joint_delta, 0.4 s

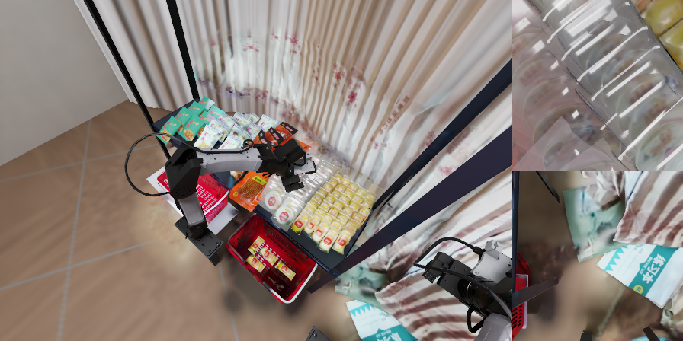R joints -13 78 98 -85 -6 -11, 275 -354 306, 45 1 -89, -1 -100 -1, 94. L joints -27 93 71 -31 -4 17, 390 126 157, 57 -21 -80, -61 -76 -23, 91. Camera -85 -67 867, 45 38 -81, 65 -76 0

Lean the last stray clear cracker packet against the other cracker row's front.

L603652732245543755501
